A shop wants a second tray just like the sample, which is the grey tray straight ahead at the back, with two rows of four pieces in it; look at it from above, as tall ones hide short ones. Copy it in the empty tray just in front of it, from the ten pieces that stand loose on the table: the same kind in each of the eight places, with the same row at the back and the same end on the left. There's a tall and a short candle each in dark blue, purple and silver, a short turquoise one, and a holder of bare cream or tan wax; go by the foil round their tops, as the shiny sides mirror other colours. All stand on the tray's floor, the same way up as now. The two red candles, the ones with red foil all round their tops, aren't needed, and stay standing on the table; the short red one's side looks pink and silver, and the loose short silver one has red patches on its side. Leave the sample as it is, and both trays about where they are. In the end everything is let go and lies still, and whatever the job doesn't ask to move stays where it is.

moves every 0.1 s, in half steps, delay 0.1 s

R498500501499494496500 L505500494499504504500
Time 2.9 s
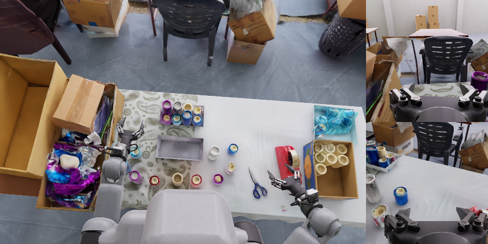C568 R610787312475561575594497534090e572766189 L441790375516531594599502483089e418780219

R496500499498490494500 L507500489500510506500
R492500500497480489500e557454475 L518498478500520515500
R489500499495472483500e580434468 L524498468500528521500e412468493
R488504495489464478500 L532496461499534525500e399458497
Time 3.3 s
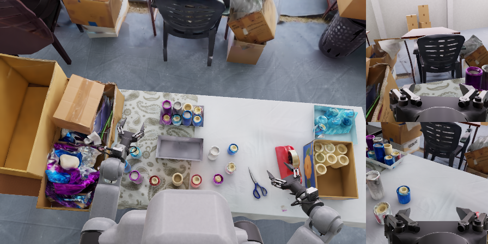C568 R608786313470563571588490546090e580761187 L444790371525533591595512470089e409777218

R485502498489460476500 L535496456500536527500
R484500501491458476500e594424501 L537496456500538527500
R484498501493458475500e594412501 L536498454498538530500
R484504496490458474500 L534496454500538529500
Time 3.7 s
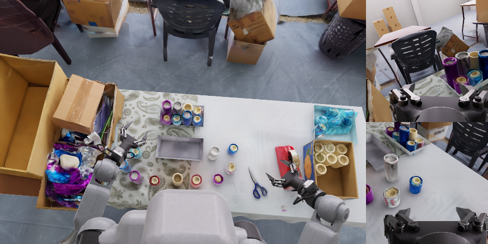C568 R605786312463573558569480570090e596748187 L451789362541540582579530446089e391767219

R483502499490458474500 L536496454500540527500
R482500501491458476500e579418528 L534498454500538527500
R480498502493458475500e578406531 L535496458500538529500
R480502497490456474500 L537496456500540529500e442446549
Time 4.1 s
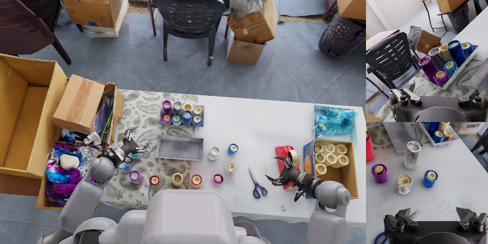C568 R601786313461581545545474586090e609736191 L457789354552549570557541429089e378758224

R477500501490456474500 L533494457500538529500
R476496503493458475500e557426552 L535498456500538529500
R474496504493458475500e554420555 L535498456500538527500
R473502500490458474500 L535498456500538527500
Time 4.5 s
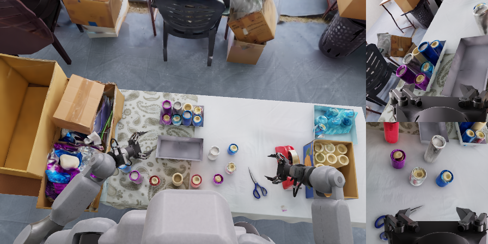C568 R597785313467590527509474596090e622721201 L465789343558563552521550416089e368748237

R469500501491456476500 L535498458500540527500
R466498504493456475500 L535498458500540527500
R466500506493456475500e533446574 L534498459502538529500
R459502504493456475500e528444581 L535500456502538527500
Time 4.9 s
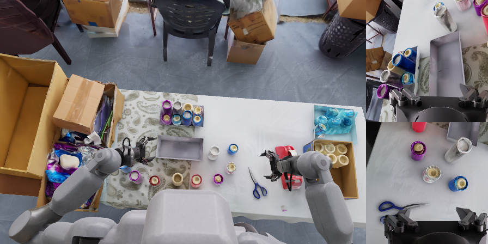C568 R591785313477597513476481595090e629711214 L471790334555576535485550415089e367746250

R457506502493456475500 L537500456499540525500
R444514502491456476500 L535502458500538527500
R437520506491456476500 L536502460502538527500
R424546504492462481500 L537504456502540527500
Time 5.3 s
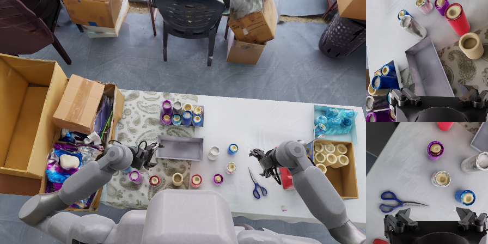C568 R582788314493600504447493584090e633703233 L478791325547586520452543424089e372747265

R416570504495468485500 L535506458500540527500
R426586497495480489500 L537508457500538527500e540482599
R436590496494488495500 L534512461502538527500e539468603
R461570495495494497500 L527514458500540529500
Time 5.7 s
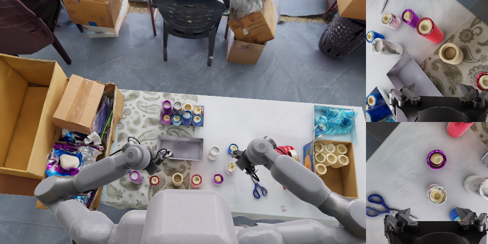C568 R567803316499600502436498577090e632698254 L485793316532594509425531441089e381745284

R479548494 L529516458500540529500
R491522497 L528518460500538529500e563406627
R497508497 L525522459501538531500e582404620
L522524468502534529500
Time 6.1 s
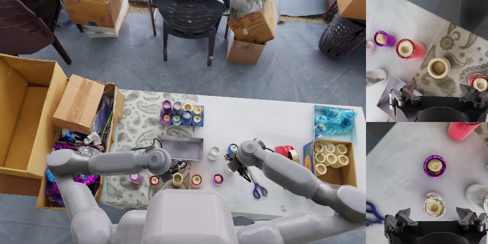C568 R565809315500600500435500576090e631698261 L492796306514599502407514465089e394732306

L520524469499532525500
L512518478499522519500e570446552
L505510490502514512500e548450536
L499504498502506506500
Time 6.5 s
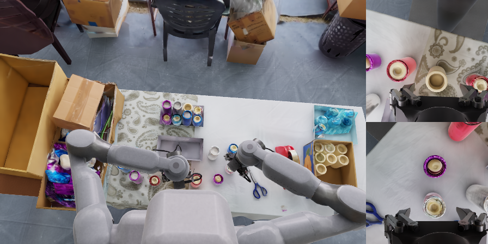C568 R565809315500600500435500576090e630698261 L496800301501600500402501482089e408722319

L501502502
hold
hold
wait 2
R504512507500500500481
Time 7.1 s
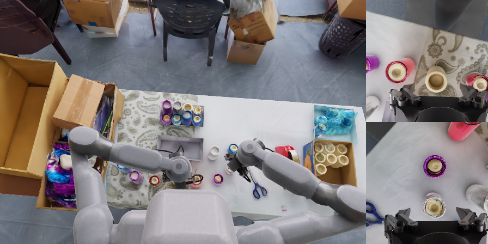C568 R565809315500600500435500576090e630699262 L496800301500600501402500483089e410720320

R506522513500500500481
R507542508500498500486
R503556503
R503552495
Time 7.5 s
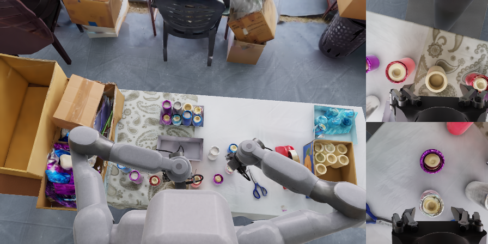C568 R566816318500600501434499575071e630699265 L496800301500600501402500483089e410720320

R501542496
R499528498498500501490
R501520496498500501490
R499510498500500500461
